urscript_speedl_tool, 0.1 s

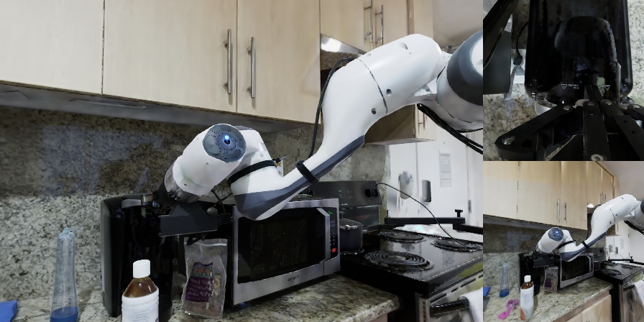R -205 83 709, -53 40 75, -82 -1 -57, 0. Camera 371, 0 -5 100, 100 0 0

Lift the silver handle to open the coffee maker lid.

speedl(in_tool([-0.113, -0.002, -0.005, -0.01, 0.06, -0.01]), a=5)
rq_move(255)
